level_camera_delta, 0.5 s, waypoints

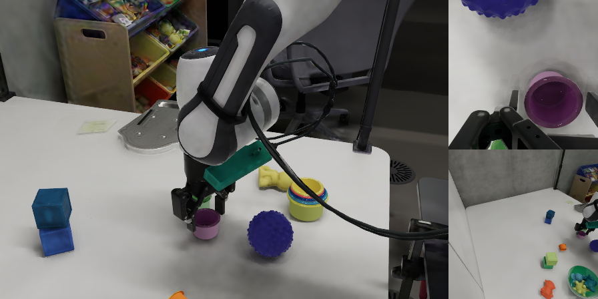R -36 612 737, 0 100 0, -72 0 -70, 73. Camera 646, 0 52 85, 100 0 0

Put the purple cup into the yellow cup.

R500500500500500501446
